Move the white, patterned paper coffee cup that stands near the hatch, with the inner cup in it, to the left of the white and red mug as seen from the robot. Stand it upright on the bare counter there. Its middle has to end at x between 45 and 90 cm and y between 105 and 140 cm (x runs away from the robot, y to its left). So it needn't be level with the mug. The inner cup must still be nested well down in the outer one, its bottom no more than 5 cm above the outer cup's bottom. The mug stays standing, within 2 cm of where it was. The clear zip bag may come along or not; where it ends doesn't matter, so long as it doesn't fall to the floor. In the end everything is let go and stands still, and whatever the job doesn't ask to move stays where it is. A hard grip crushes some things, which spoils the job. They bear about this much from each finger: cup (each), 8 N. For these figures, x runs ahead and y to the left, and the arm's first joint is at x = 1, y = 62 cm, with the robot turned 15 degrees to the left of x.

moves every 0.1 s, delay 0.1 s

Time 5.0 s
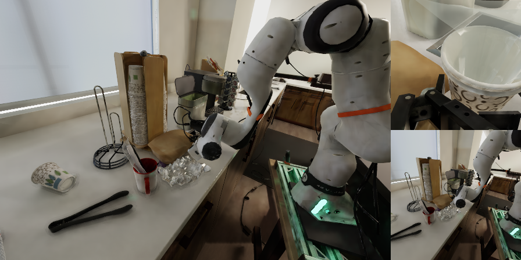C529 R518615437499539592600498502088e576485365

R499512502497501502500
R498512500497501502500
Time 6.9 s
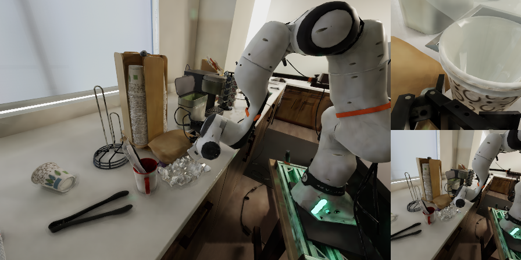C529 R518619439499542591600500501088e574487367

R502493500500500500495
R503489500
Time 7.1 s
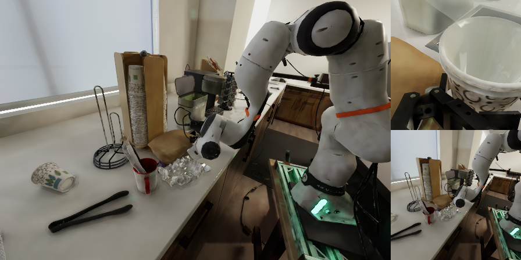C529 R518619439499542591600500501082e574486367

R504484499
R505481499
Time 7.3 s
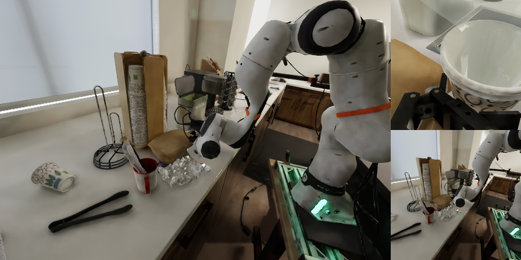C529 R518618439499542591600501501082e575486367

R505476498
R506471498
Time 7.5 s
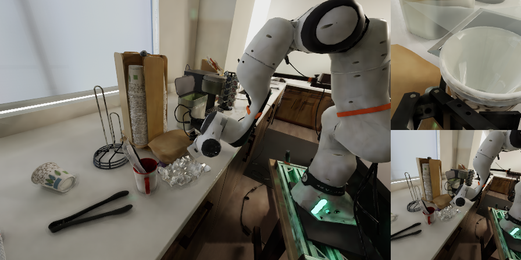C529 R518615439499541591600502501082e577485367

R505459495499497497500
R506448491499495497500
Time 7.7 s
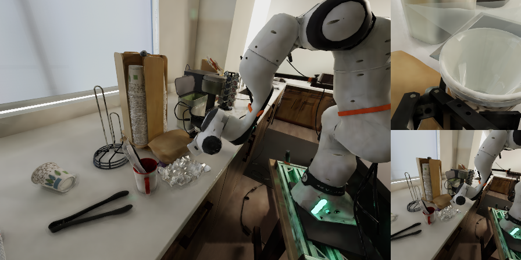C529 R517611439498541591600502502082e579482366

R502435477499490497500
R499427463498485498500
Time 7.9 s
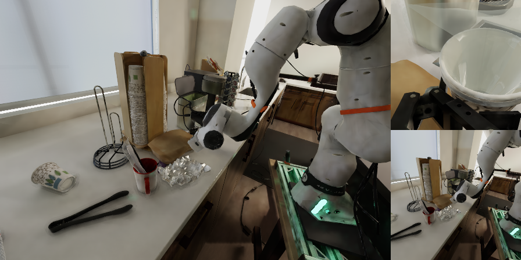C529 R516607439496540591600502503082e582480366

R492434441498480498500
R489444424499477498500
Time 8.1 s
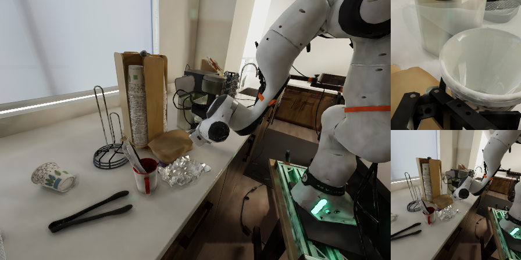C529 R514595435490541591599502511082e593474363

R486465412500475498500
R484482408500474498500
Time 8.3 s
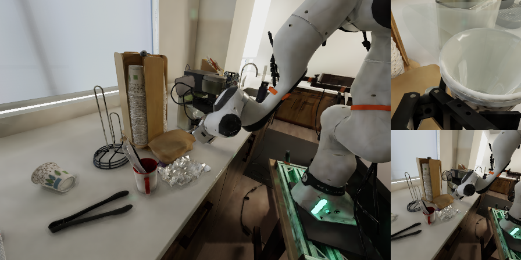C529 R511586424479542589598502522082e603469359

R483494408500473497500
R481499410500473497500
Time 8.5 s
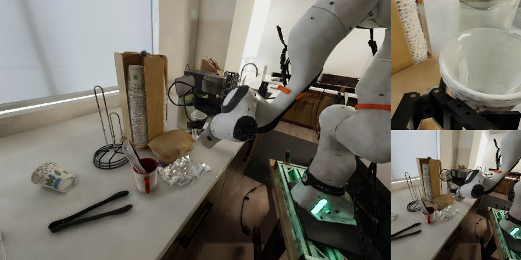C529 R508583409467541585594502535082e609468356

R479500412501473497500
R477500412501473498500
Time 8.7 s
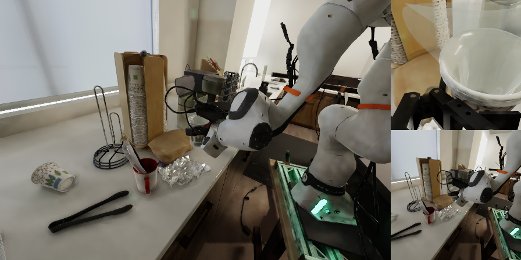C529 R505583396456542579588502548082e612467354

R477500412500473498500
R476500412500473499500
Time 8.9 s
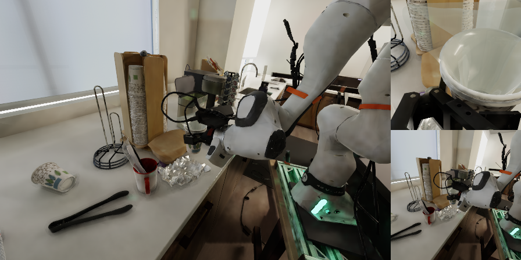C529 R501583382445541573580501560082e613467352

R479500419500475499500
R480500427500477499500
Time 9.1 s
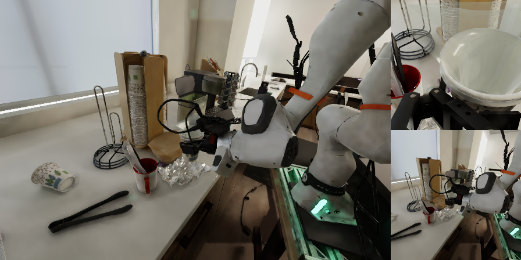C529 R497583369436542564571500571082e613467351

R484500444499483500500
R486500458499488500500
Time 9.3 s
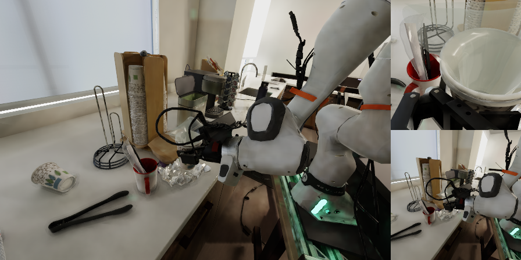C529 R495583358429541556562499579082e614467350

R490501474499493500500
R493503484498496500500
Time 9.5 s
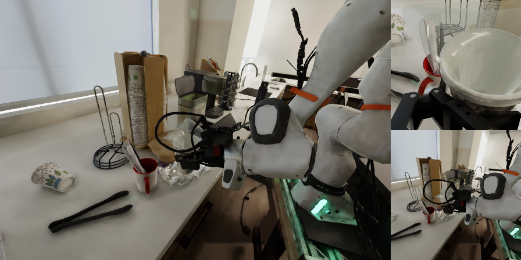C529 R494582354426541553558499582082e614467350

R495504490
R495504493
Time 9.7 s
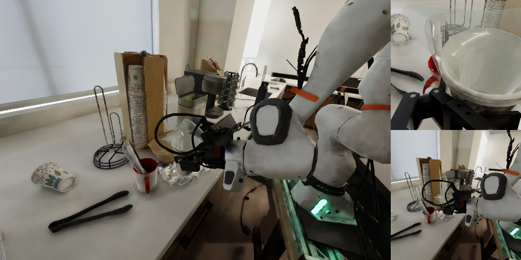C529 R493582351424541551555499583082e614467349

R496504494
R496504494
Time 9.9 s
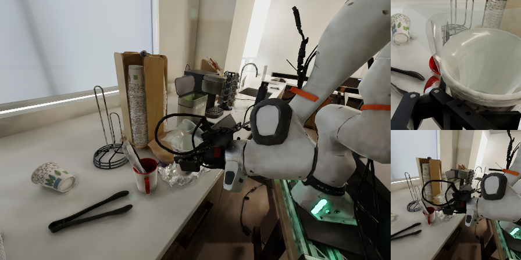C529 R493582351424541551555499583082e614467349

R496504495
R496504496
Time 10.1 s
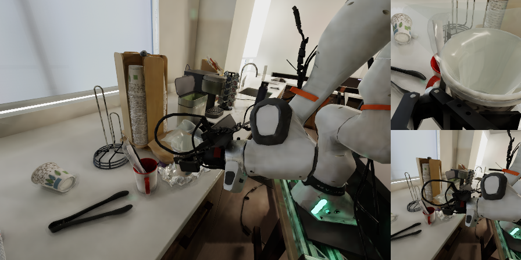C529 R493582350424541550555500584082e614467349

R497504498
R498503500
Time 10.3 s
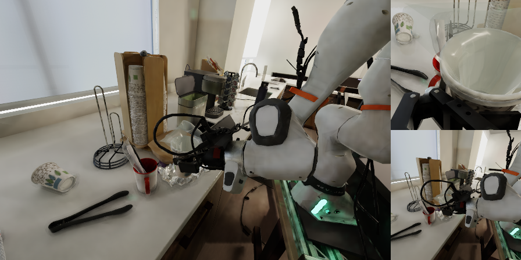C529 R493582350424542549555500584082e613467349

hold
hold
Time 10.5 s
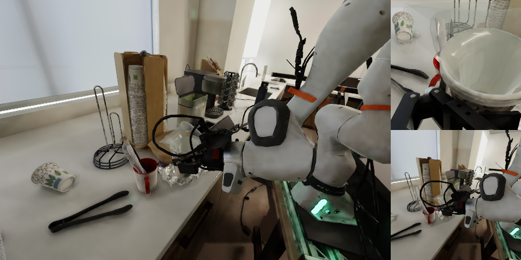C529 R492583350424542549555501584082e612467349

hold
R501498500
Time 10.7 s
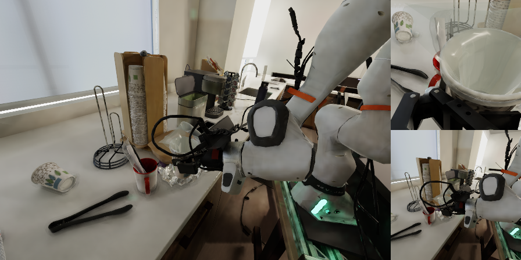C529 R492583350424542549555501584082e612467349

R501498500
R501498500
R501498500
R501498500
R501498500
R496499494
R490499488501499500500
R478500474501498500500
R468503464
